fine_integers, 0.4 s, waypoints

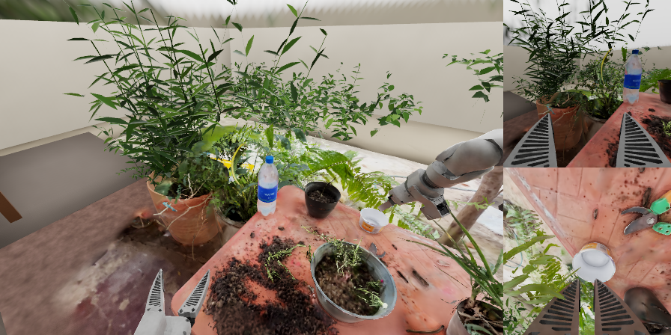R 626 -488 134, 48 -1 -88, -35 92 -19, 24. L 358 209 136, 99 0 -14, 0 -100 0, 119. Base. Camera 50 24 685, 84 0 -54, 0 -100 0
62619,-48760,13382,-5357,25977,-1454,2379,35765,20859,13596,23740,-22,20558,11902,0,0,0

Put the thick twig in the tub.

50691,-51644,7437,-4829,29175,-565,2390,35767,20863,13586,23755,6,20526,11902,-1,0,1
